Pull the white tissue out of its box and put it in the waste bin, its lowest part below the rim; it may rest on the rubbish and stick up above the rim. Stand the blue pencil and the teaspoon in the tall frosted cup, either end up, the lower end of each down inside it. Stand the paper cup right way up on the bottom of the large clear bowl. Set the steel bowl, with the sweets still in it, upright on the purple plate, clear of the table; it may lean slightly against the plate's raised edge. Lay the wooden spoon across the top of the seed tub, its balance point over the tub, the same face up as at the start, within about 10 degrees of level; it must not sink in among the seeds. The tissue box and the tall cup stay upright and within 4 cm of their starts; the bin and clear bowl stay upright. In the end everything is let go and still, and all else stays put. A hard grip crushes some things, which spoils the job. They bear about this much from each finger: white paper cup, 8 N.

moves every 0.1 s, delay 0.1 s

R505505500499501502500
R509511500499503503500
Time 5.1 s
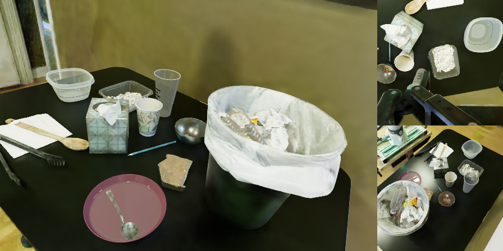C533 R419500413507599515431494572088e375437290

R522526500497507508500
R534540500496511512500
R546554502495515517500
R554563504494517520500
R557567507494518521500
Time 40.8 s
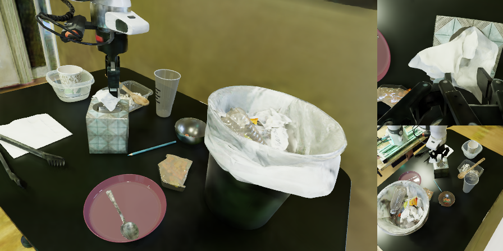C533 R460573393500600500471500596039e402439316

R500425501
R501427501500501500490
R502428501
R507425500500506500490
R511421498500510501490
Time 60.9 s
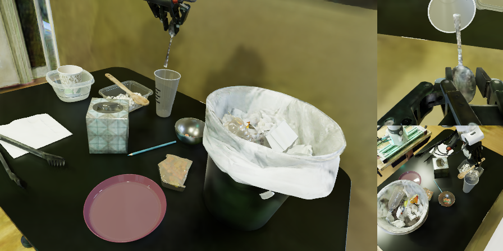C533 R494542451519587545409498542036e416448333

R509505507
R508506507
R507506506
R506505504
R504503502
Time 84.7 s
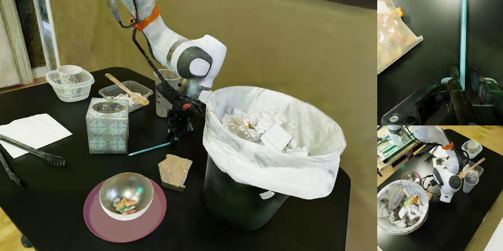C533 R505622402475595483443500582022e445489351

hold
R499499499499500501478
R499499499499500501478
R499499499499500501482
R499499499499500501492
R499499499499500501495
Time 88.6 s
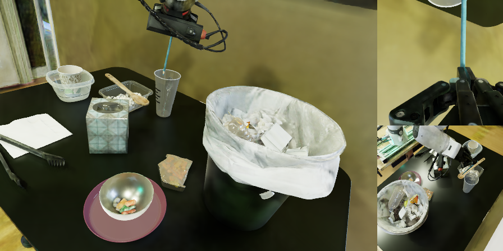C533 R494538446495558581400492499005e426447320

R500489527513491493495
R503494517509495496495
R503495510506497497495
R503494506505497498495
R502494504504498498495
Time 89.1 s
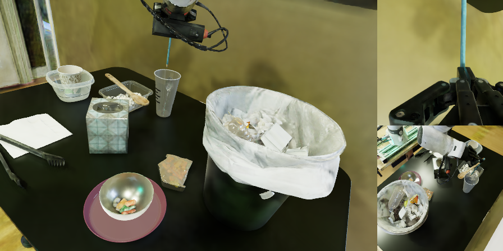C533 R493536454491550586400498491005e431451320

R501493503503498498495
R501494503503498498495
R501496503502498499495
R501498502
hold
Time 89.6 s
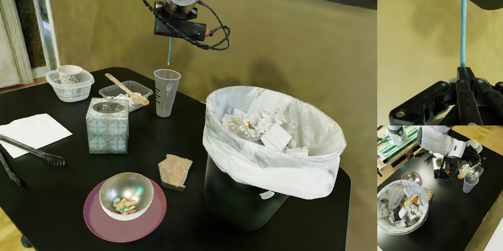C533 R493534455491548587401500490005e431451320

hold
hold
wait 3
R499506499
R500513498
R500531497
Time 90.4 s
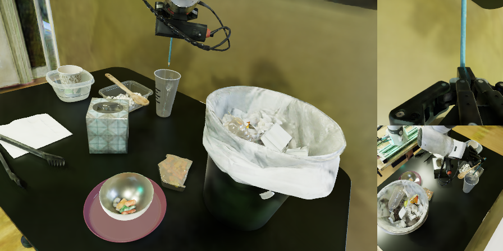C533 R494535455490547588401500489005e433452320

R500547496
R501560495
R502568494
R503571494
R504570495
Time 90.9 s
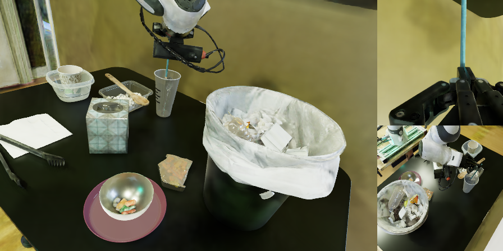C533 R493551454488546588401499488005e440458322

R505565497499502498495
R506561499499502498495
R506550500498502498495
R506541500498502498495
R506531501497502498495
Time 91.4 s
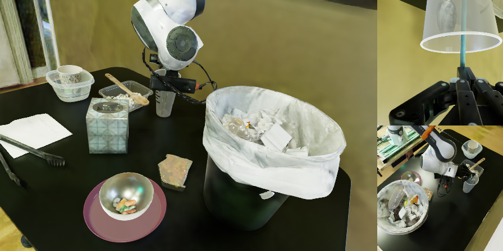C533 R493574452488544589401498488005e450469323

R505525501497502498495
R504517501497502498495
R503512501496502498495
R502510500496501498495
R502508500496501498495
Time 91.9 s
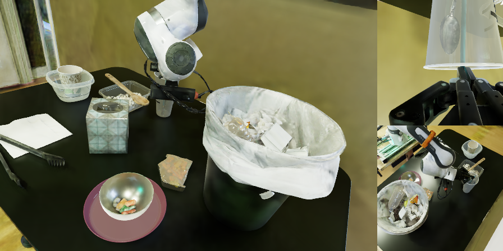C533 R493578452489544589401499488005e453473324

R501508499496501498495
R501509498496501498495
R500508498496501499495
R500504499
hold
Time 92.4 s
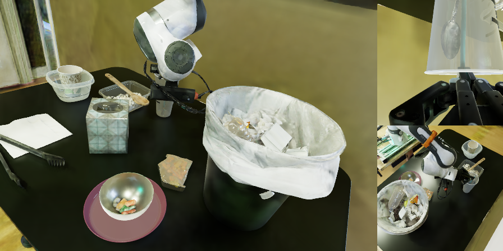C533 R494580452490547588401500489005e453474325

hold
R501498498
R500498498
R499498498
R499498499
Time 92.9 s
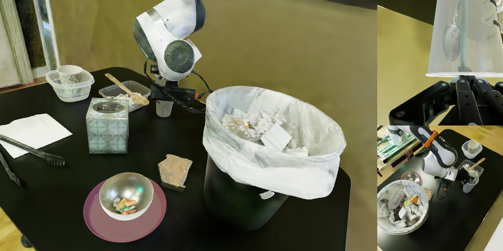C533 R494581452491547588401500489005e452474326

R499498499
R498498499
R498499499
R498500499
R497500499
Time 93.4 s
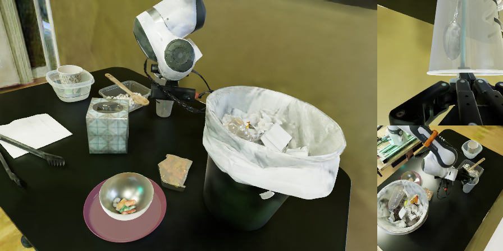C533 R494580452491547588401500490005e452473326

R497501499
R497501499
R498500499
hold
R500499499500500499514
R500499500501500500510
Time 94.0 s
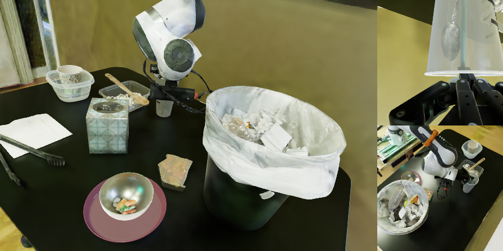C533 R494580452491547588401500490006e452473326

R500500500501500500509
hold
hold
hold
hold
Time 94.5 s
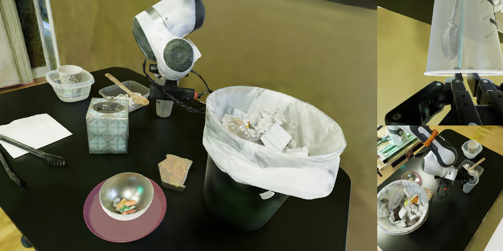C533 R494580452491547588401499490015e452473326

hold
hold
hold
R501495498
R501489495
R501474488
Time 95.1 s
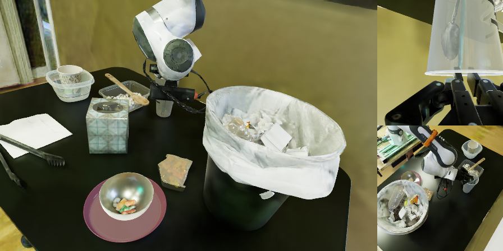C533 R494580452491547588400500490015e451472325

R500459481
R500443473
R498433467
R495437466
R492445467496499501500
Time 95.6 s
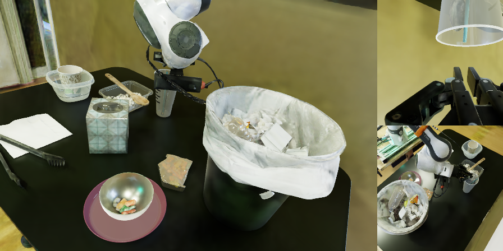C533 R497564446492544589400501491015e446463320

R489462474496498501500
R488475482496498501500
R489487489497498502500
R491495494497498502500
R493499497498498502500
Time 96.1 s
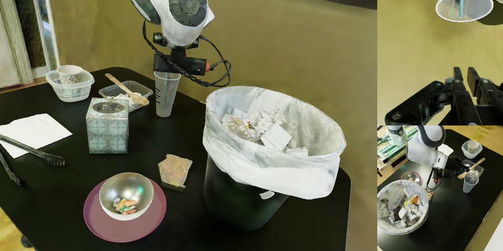C533 R496551438493546589400502491015e435452316

R495499499498498502500
R496499500498498502500
R497498500498498502500
R498497500
R499496501
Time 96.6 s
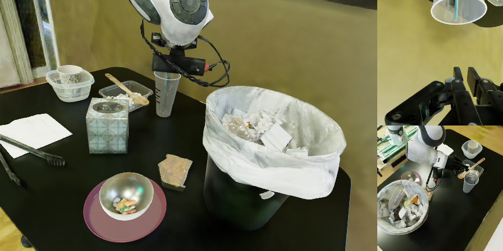C533 R495552438491547588401501490015e435452315

R500497501
R501498501
hold
hold
hold
